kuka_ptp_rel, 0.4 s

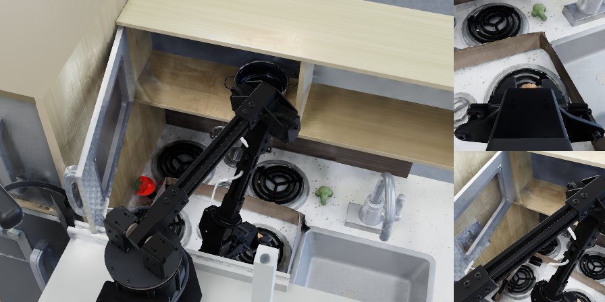R joints -22 78 41 -1 -80 0, 230 -101 77, 68 -30 -66, -39 -92 2, 26. Camera -365 -214 1084, 60 17 -78, 27 -96 0

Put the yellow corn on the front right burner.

PTP_REL {A1 -0.26, A2 4.60, A3 -4.49, A4 -0.29, A5 0.03, A6 0.10}
GRIP(21.8)
